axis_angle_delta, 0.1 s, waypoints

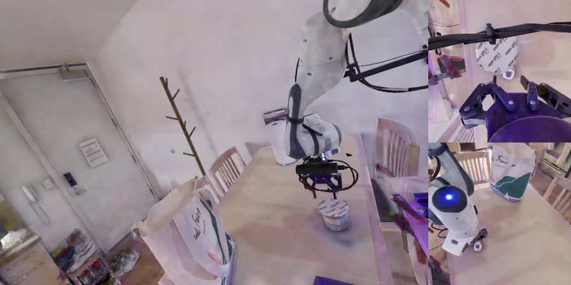R 356 -188 75, 1 14 -99, 100 -9 0, 67. Camera 266 519 620, 56 -79 -24, -81 -46 -37

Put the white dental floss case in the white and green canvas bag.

position: 0.9 -0.8 -0.3; rotation: -0.57 -0.67 0.47 0.9; gripper: 6.7
